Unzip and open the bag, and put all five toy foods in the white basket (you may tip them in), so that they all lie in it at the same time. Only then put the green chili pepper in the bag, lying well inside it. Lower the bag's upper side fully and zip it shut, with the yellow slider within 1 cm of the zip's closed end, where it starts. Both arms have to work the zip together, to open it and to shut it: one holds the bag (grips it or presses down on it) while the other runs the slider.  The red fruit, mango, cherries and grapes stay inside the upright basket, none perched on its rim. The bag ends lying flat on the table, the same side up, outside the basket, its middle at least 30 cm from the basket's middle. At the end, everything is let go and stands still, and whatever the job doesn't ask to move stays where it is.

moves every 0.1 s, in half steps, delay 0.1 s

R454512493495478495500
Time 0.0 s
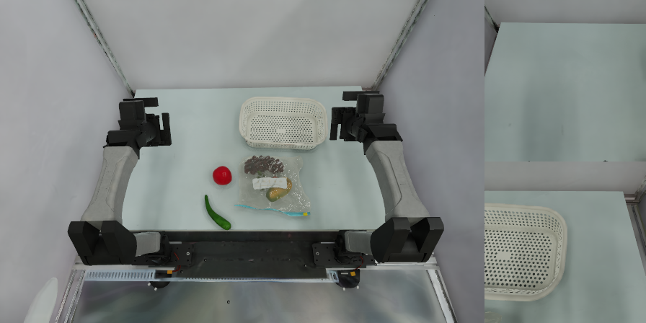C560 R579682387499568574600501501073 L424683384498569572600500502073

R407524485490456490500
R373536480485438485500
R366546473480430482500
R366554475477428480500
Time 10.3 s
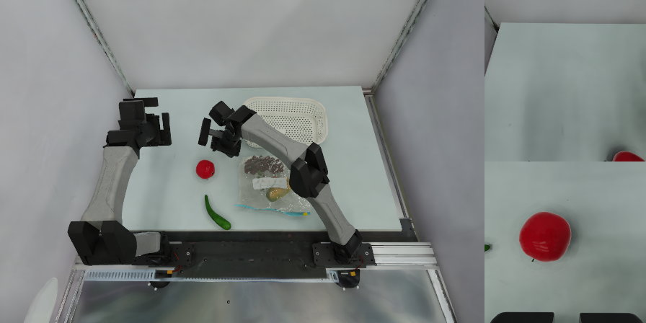C560 R482713381460592505508498600004 L424683384498569572600500503067

R474518483495526507511 L435478481498486500495
R472512473495530507515 L434474479498488498488
R458500468498532511518 L434472477498490498481
R462494465498530509509 L439476480498492498495
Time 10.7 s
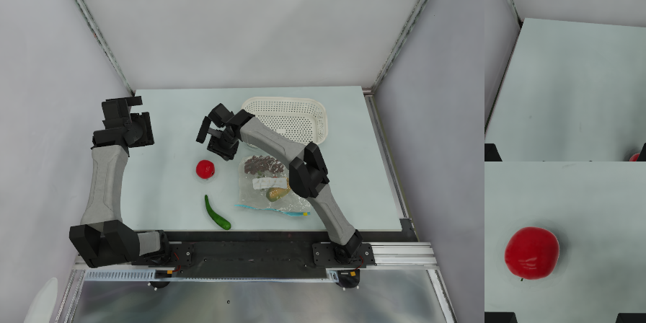C560 R477717383456589510522500598032 L412680381491570570599500514038

R458486464501536512515 L467488489498498498507
R451482470503542516517 L493500495
R448484466502546518526 L505508497496506499500
R447486464502548518515 L504508497496504499500
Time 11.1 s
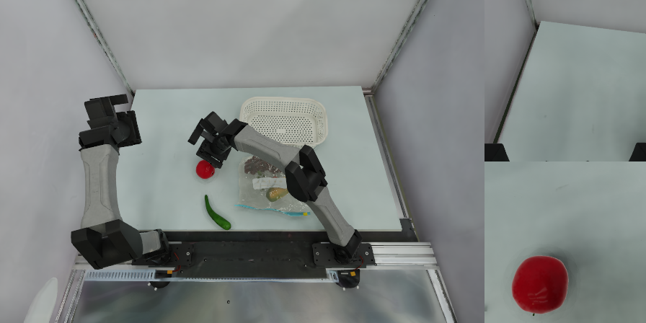C560 R468718380451585519538501593058 L406676380488570571598500517038

R459496472501540512513 L504508497496504499500
R472506481500530508500 L504508497
R483524495501520504500 L502508498
R492546500500512500500 L500506500
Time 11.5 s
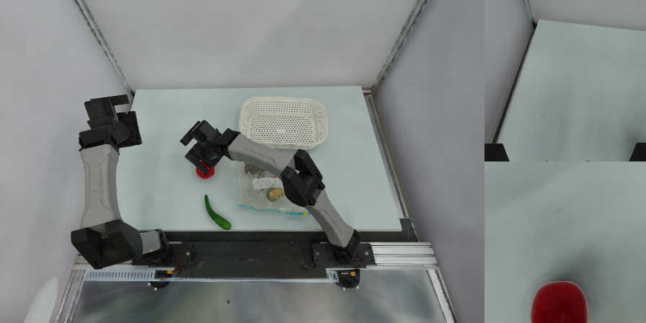C560 R459718377447580529553504585072 L406677379489570570599500516038

R497564496497506495500 L500506500
R500574492494504491500 L498506500
R502570489494502489500 L498504500
R506570489496502489500
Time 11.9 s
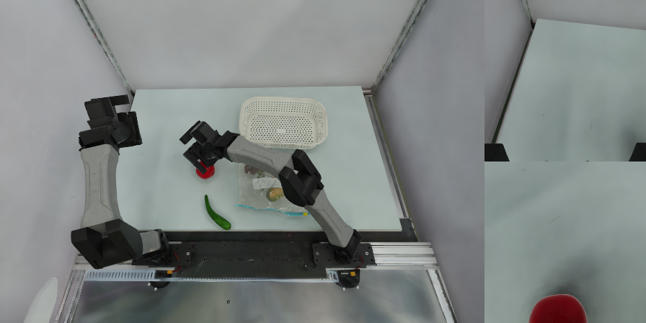C560 R457721379446578531556505583072 L406677379490571570599499515038

R504564489496502491500
R504560489496500491500
R507558486496500489500
R507562486496500489500
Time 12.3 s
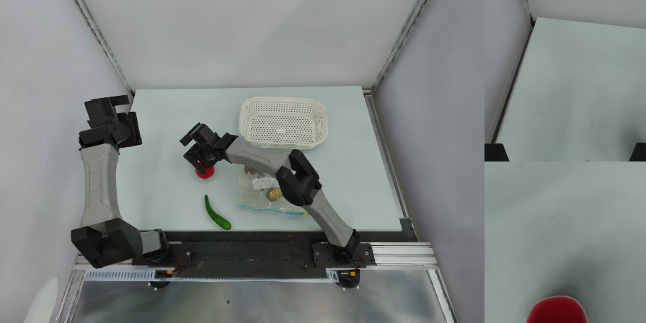C560 R456724380446578532556505583072 L406677379490571570599499515038

R506562489496500489500
R508566488496500489500
R507568486496500489500
R509564486495500487500
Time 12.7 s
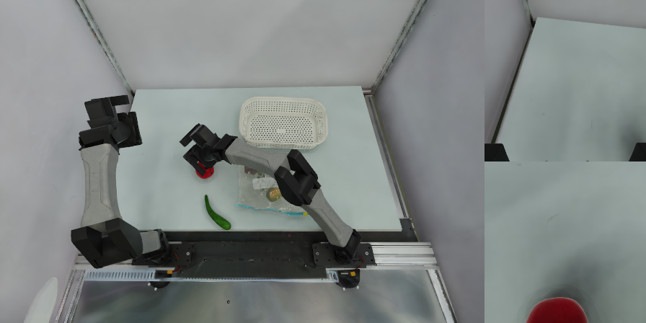C560 R455725381445577532556505583073 L406677379490571570599499515038

R513560483495500487500
R513556483495500487500
R513552483495500487500
R513552483495500487500
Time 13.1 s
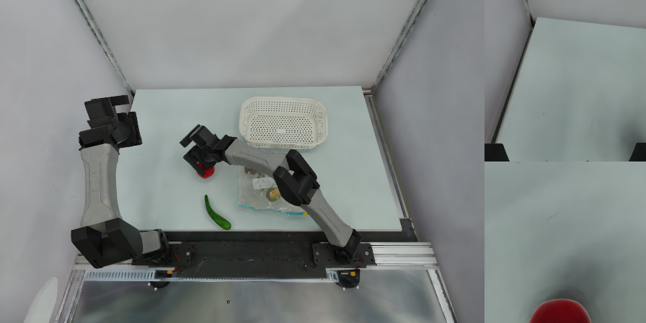C560 R455726381445578532556505583073 L406677379490571570599499515038

R511552485496500489500
R511546485496500489500
R510530490498500492500
R503508495
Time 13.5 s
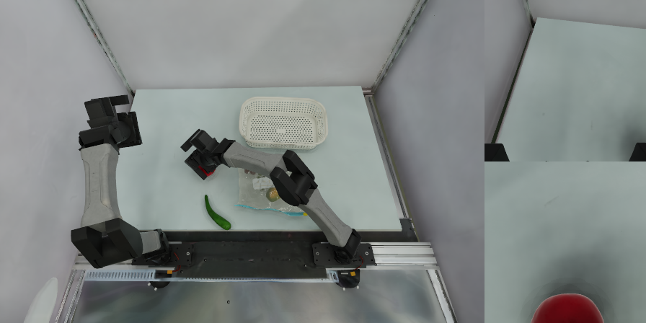C560 R457734379450581530557504582073 L406677379490571570599499515038

R495490497
R494486499
R494486499
R494486501
R494486501
R494486501
R494486501
R496488501
R496488501
R491480506
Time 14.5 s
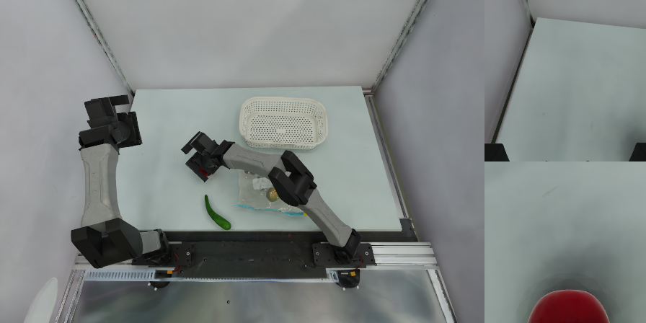C560 R457735378451582530557503582073 L406677379490571570599499515038

R489474508
R484466513
R479464517
R482482514
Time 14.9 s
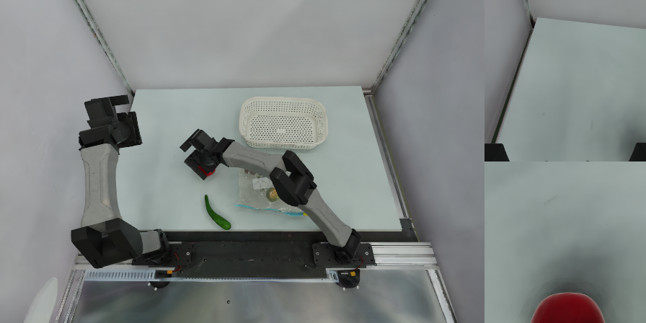C560 R456728380450580531557503582073 L406677379490571570599499515038

R491506508
R500528502495500495500
R504534501494500493500
R502532502495500495500
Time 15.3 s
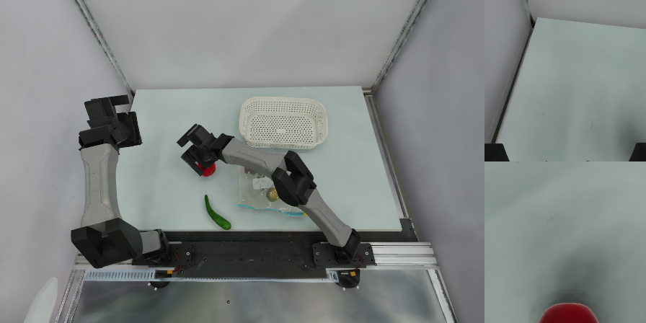C560 R454726380448579532557503582073 L406677379490571570599499515038

R500526502
R500520502
R500512502
hold
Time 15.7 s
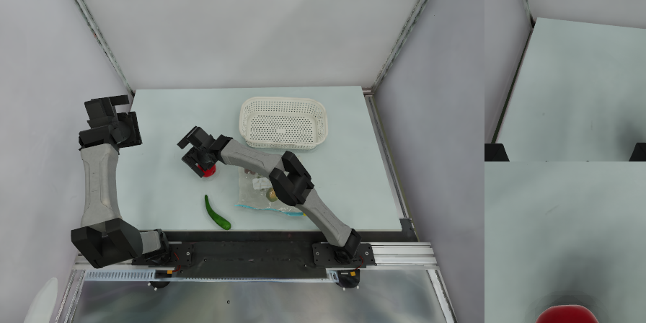C560 R455729380450581531557503582073 L406677379490571570599499515038

R501498504
R501498504
hold
hold
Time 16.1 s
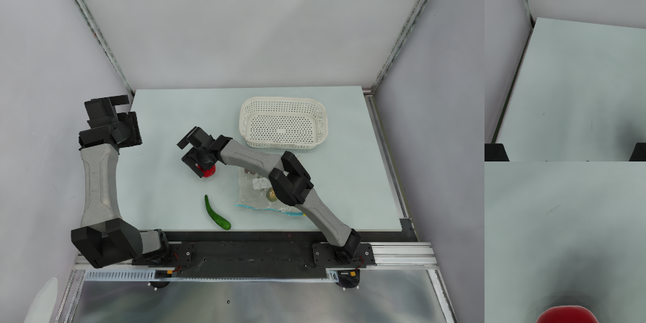C560 R454729380450581530556504583073 L406677379490571570599499515038

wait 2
R504504497
R507508496
R511514496
R513514493
R514510491
R509498496
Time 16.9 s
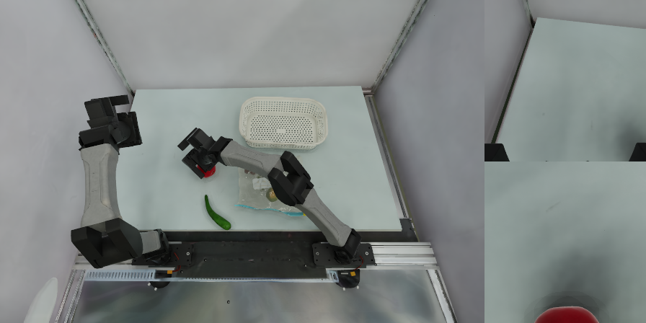C560 R454731380450581530556504583073 L406677379490571570599499515038

R509498496
R509498496
R509496496
R507490496
R502480500
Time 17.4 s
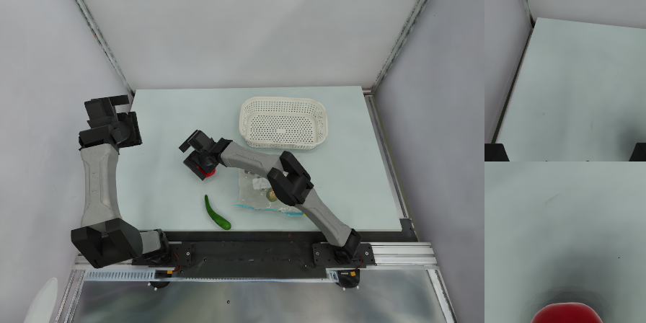C560 R456734379451582529556504583073 L406677379490571570599499515038

R498476502
R496474503
R497476505
R498486502
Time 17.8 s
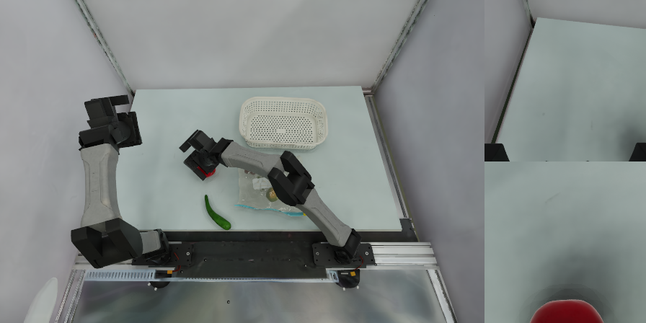C560 R456732379450581530556504583073 L406677379490571570599499515038

hold
R502506500
R502508500
R502508500
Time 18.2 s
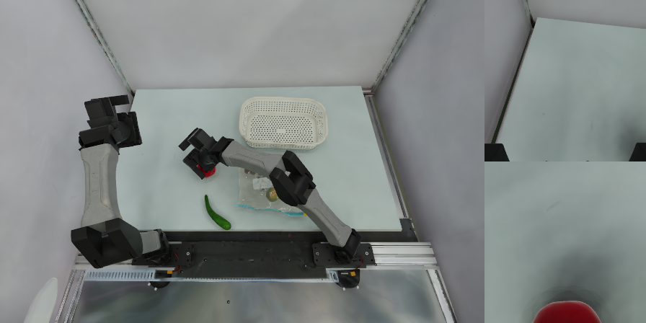C560 R455730379449581530556504583073 L406677379490571570599499515038

R502506500
R502506500
R502506500
R502506500
R502506500
R502506500
R502504500
R502500500
R502500500500500498460
R500500500500500498460
R500500500500500500460
R498498502502500500460
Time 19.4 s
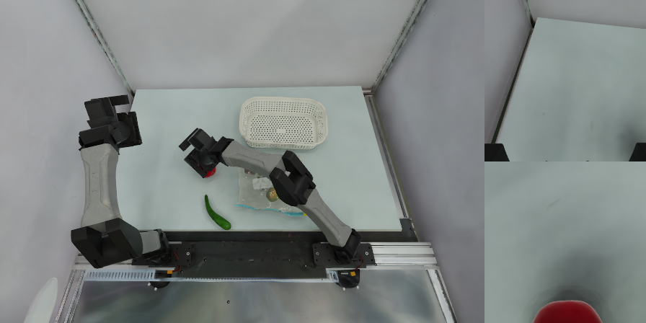C560 R456731379450581530556504583060 L406677379490571570599499515038

R498498502500500500460
R498498502502500500460
hold
hold
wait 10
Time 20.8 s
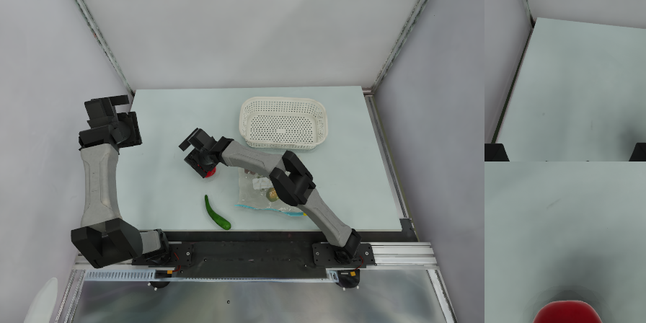C560 R456730379450581530556504583060 L406677379490571570599499515038

hold
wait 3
R500490500
R500476500
R498452500
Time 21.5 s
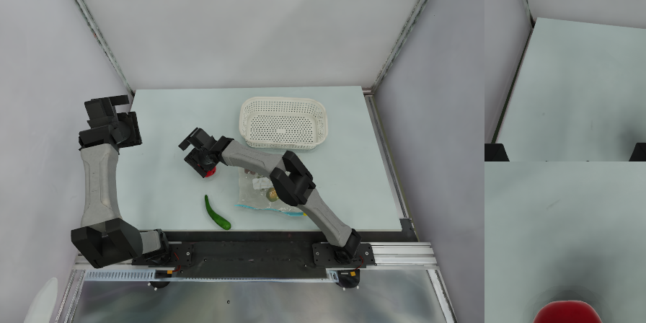C560 R456729379450582530556504583060 L406677379490571570599499515038

R496436503
R502428512
R510426520503502505490
R532440534503508505490
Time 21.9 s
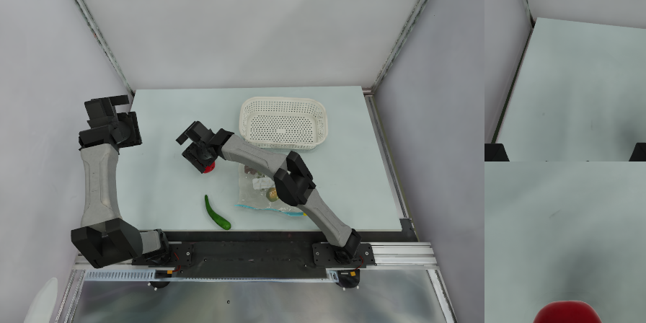C560 R456719379450581530556503583060 L406677379490571570599499515038

R553450550503512505490
R563446558503514505490
R572440558505514505490
R572442552505514505490
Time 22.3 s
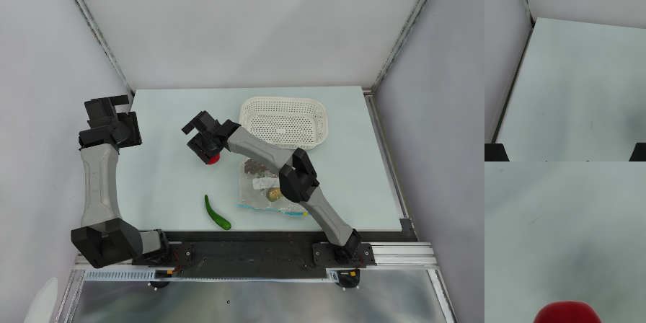C560 R462715387452581534561503579060 L406677379490571570599499515038

R573450548503512505490
R553466530503508504490
R556470531503508504490
R558468535503508504490
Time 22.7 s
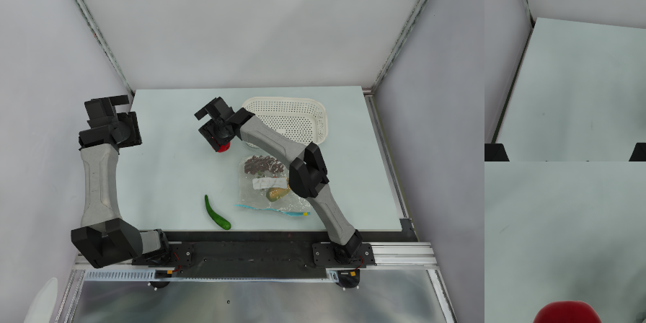C560 R472709396453579539566502575060 L406677379490571570599499515038

R566460543503510505490
R552462534503508505490
R556462535503510505490
R558464533503508505490
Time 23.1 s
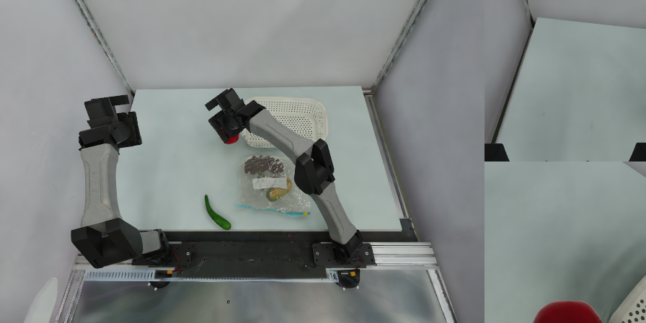C560 R481706405456578545572501570060 L406677379490571570599499515038

R563464538503510505490
R553468528501506506490
R556470531501508506490
R556470533501508506490
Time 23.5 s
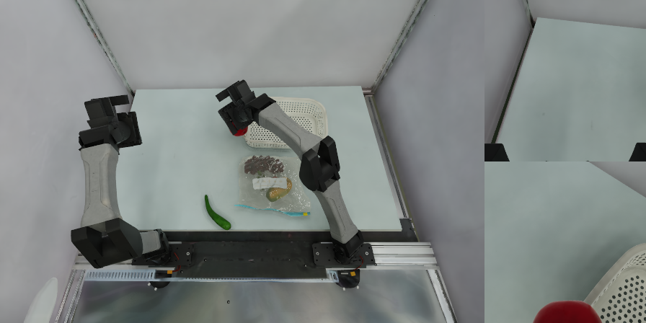C560 R489704411458577548575500566060 L406677379490571570599499515038

R564466540504508507490
R547464529504506507490
R550462534506506507490
R549460539506506509490
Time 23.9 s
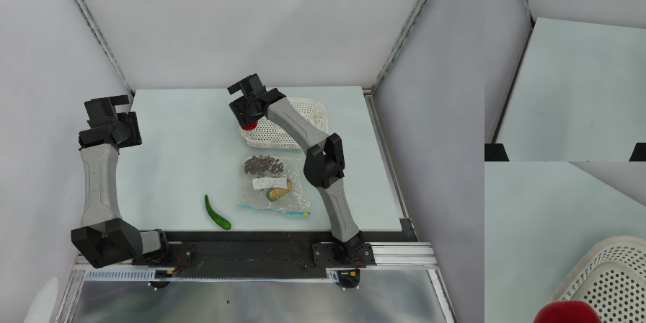C560 R498704418461577550579500561060 L406677379490571570599499515038

R557458547508508511490
R545462538506506509490
R549470539506508509490
R546470543508508509490
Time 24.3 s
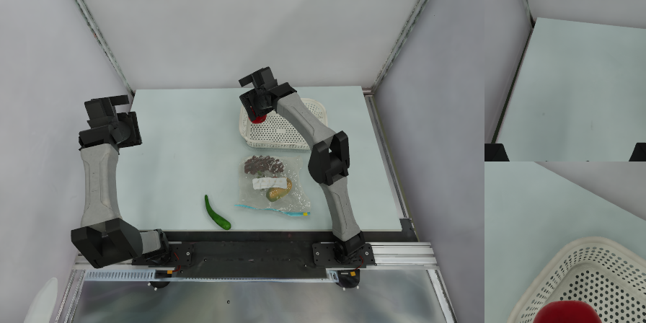C560 R508700425463575555583500555060 L406677379490571570599499515038

R553478550506508509490
R542480542506506507490
R546492545504508507490
R546514545499508504490
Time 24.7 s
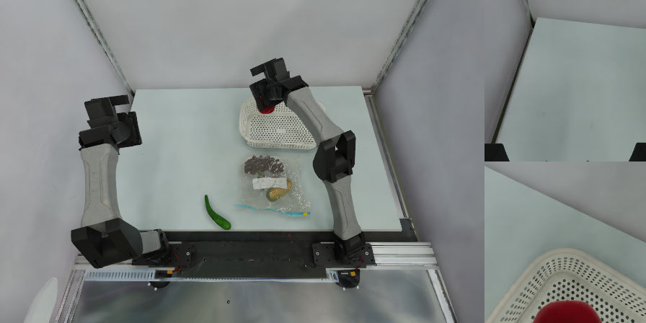C560 R517694433465571561587500550060 L406677379490571570599499515038

R554524552497508505490
R543530540496506503490
R542548536496506503490
R538560537496506503490
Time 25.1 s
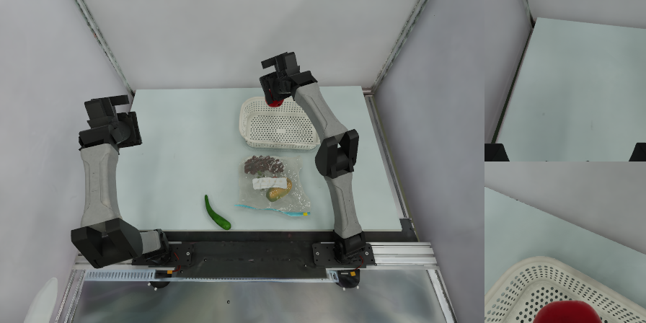C560 R525694440468569565589500545060 L406677379490571570599499515038

R523590524495502503490
R518630506488500501490
R512636487481498498490
R505614483485496499490
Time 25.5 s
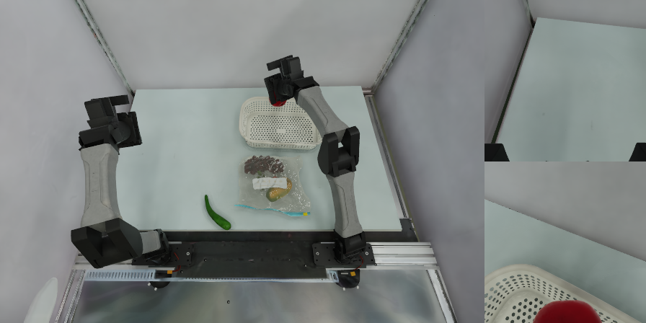C560 R528706444469569566590500543060 L406677379490571570599499515038

R500590492494496501490
R501590487492498502490
R503572483490498500490
R503562485490498502490
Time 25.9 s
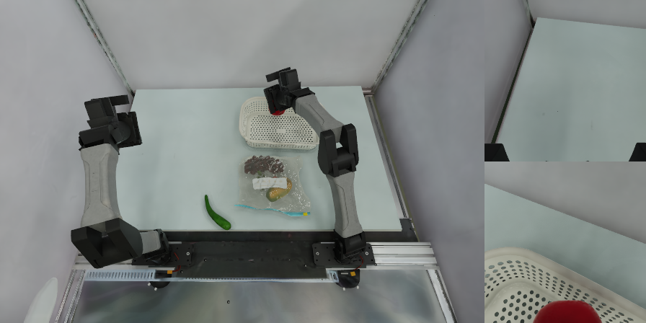C560 R528716444469568566590500543060 L406677379490571570599499515038

R502560489492498502490
R501568485490498502490
R503568483490498500490
R503566483490498500490
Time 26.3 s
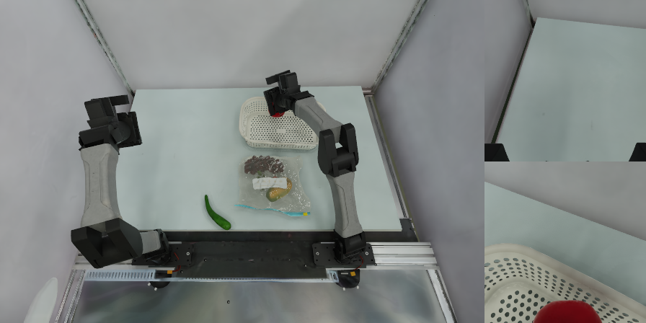C560 R528718445468567567590500543060 L406677379490571570599499515038

R503566483490498500490
R503566483488498501490
R503568483488498501490
R503570483488498501490
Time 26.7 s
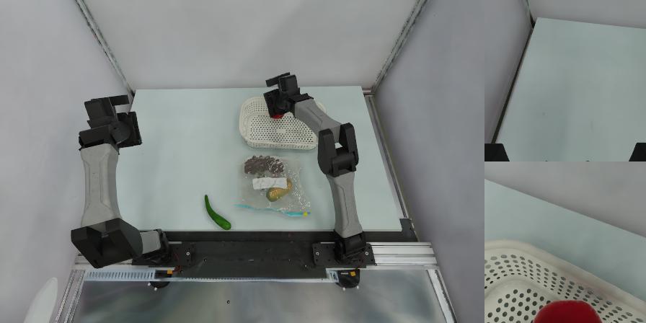C560 R528720445468567567590500543060 L406677379490571570599499515038

R503568483488498501490
R504564481488498501490
R503560483488498501490
R503556483488498501490
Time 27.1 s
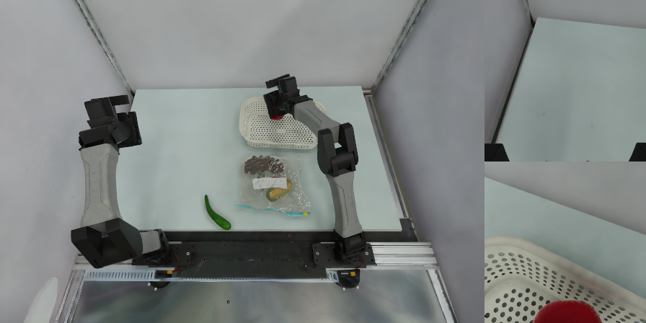C560 R528722445468567567590500543060 L406677379490571570599499515038

R503552483488498501490
R503552483490498500490
R503546485490498500490
R504532489492498502490
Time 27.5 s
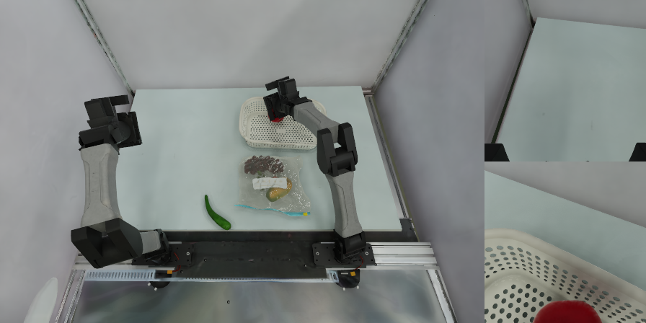C560 R528727443468569565590501544060 L406677379490571570599499515038

R503512495
R502498500
R502494502
R502494502
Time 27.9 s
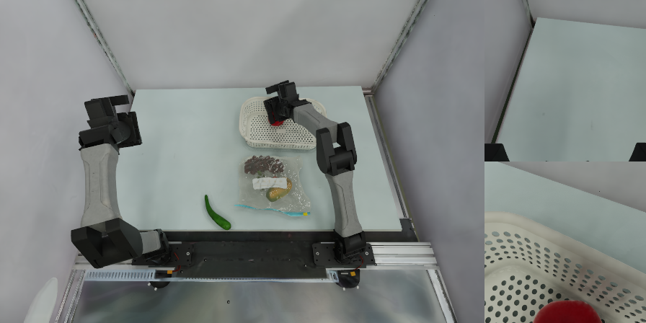C560 R528729442467570563589503545060 L406677379490571570599499515038

R502494502
R502494502
R502494502
R502494502
R500494502
R500494502
R500494502
R500494502502502500515
R500494502502502500515
R500494502502502500515
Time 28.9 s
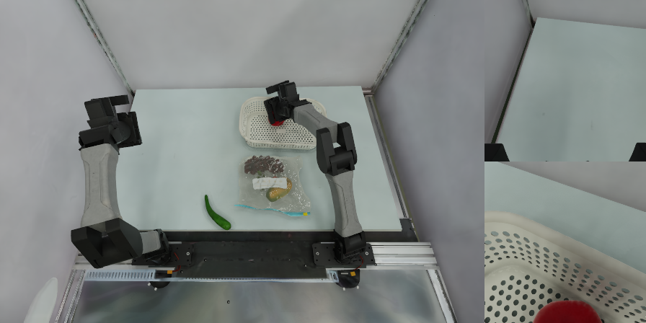C560 R528729443467570563589503545075 L406677379490571570599499515038

R500494500
R500494500
R498494500
R498492500
